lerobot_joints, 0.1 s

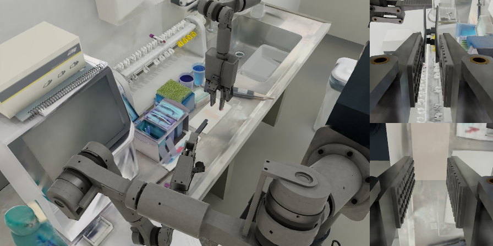R joints -5 82 28 -79 82 97 -9, 379 -55 214, 0 -1 -100, 100 1 0, 25. L joints 4 65 71 -111 81 95 -70, 359 118 204, 37 -93 -1, 0 1 -100, 12. Camera 15 649 961, 39 -55 -73, -82 -58 0
{"right_j1.pos": -5.0, "right_j2.pos": 81.6, "right_j3.pos": 27.7, "right_j4.pos": -79.1, "right_j5.pos": 82.0, "right_j6.pos": 96.7, "right_j7.pos": -9.3, "right_grip.pos": 31, "left_j1.pos": 3.8, "left_j2.pos": 65.1, "left_j3.pos": 71.4, "left_j4.pos": -110.8, "left_j5.pos": 81.3, "left_j6.pos": 94.5, "left_j7.pos": -69.7, "left_grip.pos": 15}

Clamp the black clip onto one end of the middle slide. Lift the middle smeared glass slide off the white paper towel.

{"right_j1.pos": -4.6, "right_j2.pos": 82.0, "right_j3.pos": 27.9, "right_j4.pos": -78.8, "right_j5.pos": 82.2, "right_j6.pos": 96.9, "right_j7.pos": -11.1, "right_grip.pos": 25, "left_j1.pos": 3.9, "left_j2.pos": 64.7, "left_j3.pos": 71.6, "left_j4.pos": -110.6, "left_j5.pos": 81.5, "left_j6.pos": 94.7, "left_j7.pos": -69.7, "left_grip.pos": 15}
